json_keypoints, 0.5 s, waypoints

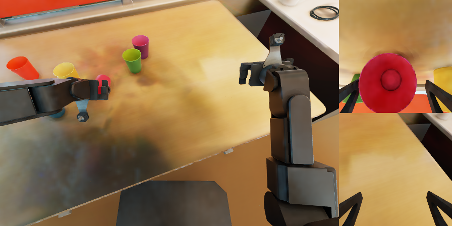R 604 -271 134, 84 -8 -54, -1 -99 14, 99. L 574 310 49, 62 -2 -79, 4 100 0, 98. Base. Camera 217 25 508, 49 0 -87, 1 -100 0
{"right": {"points": [503.8, -260.6, 198.5, 604.9, -211.7, 125.4, 603.9, -329.6, 142.1]}, "left": {"points": [500.0, 312.4, 143.3, 576.3, 368.8, 49.0, 571.6, 250.6, 48.6]}, "base": [0.0, 0.0, 0.000]}

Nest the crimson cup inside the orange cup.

{"right": {"points": [503.9, -260.5, 198.5, 605.0, -211.7, 125.5, 603.8, -329.6, 142.1]}, "left": {"points": [500.2, 312.8, 134.9, 576.4, 366.8, 40.8, 572.1, 254.1, 40.2]}}
